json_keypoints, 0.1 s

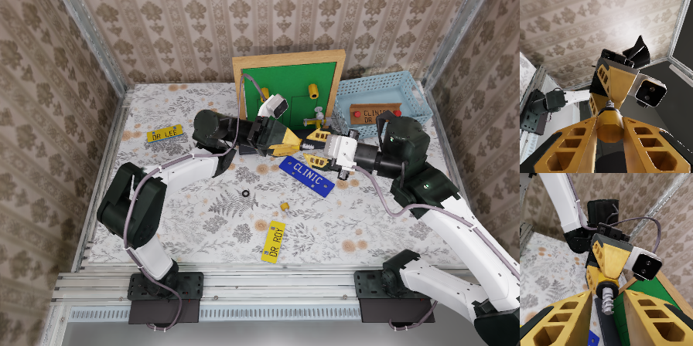R 214 -67 364, 37 91 -16, 80 -23 56, 29. L 226 -35 357, -37 -92 14, -19 22 96, 23. Camera -181 22 950, 49 3 -87, 0 -100 -3
{"right": {"points": [169.6, -177.0, 382.9, 194.6, -61.7, 349.9, 233.9, -72.9, 377.5]}, "left": {"points": [270.9, 75.0, 340.3, 222.1, -30.3, 377.7, 230.3, -39.9, 336.4]}}

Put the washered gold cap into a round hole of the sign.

{"right": {"points": [169.5, -177.0, 382.9, 194.1, -61.6, 349.8, 233.8, -72.9, 377.6]}, "left": {"points": [270.0, 75.6, 341.5, 223.4, -32.1, 368.5, 227.4, -36.8, 349.5]}}
